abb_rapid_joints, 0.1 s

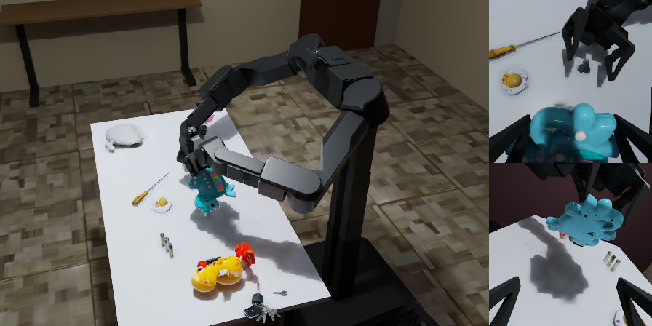R joints -56 35 78 -68 -20 40 -47, 468 -58 109, -1 100 0, 94 1 34, 99. L joints 65 -30 -62 78 83 -33 -68, 499 52 186, 3 -66 -75, -96 -24 17, 82. Camera 857 1492 1202, -27 -78 -56, -94 33 0
T_ROB_R: MoveAbsJ [-56.3,35.1,78.2,-68.0,-20.3,40.2,-46.7], vmax, fine, tool0;
T_ROB_R: g_MoveTo 98.7;
T_ROB_L: MoveAbsJ [64.7,-29.7,-61.7,78.1,83.2,-32.7,-67.6], vmax, fine, tool0;
T_ROB_L: g_MoveTo 81.5;

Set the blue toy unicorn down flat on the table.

T_ROB_R: g_MoveTo 99.8;
T_ROB_L: MoveAbsJ [67.2,-26.1,-65.5,73.3,79.5,-31.0,-72.3], vmax, fine, tool0;
T_ROB_L: g_MoveTo 65.4;
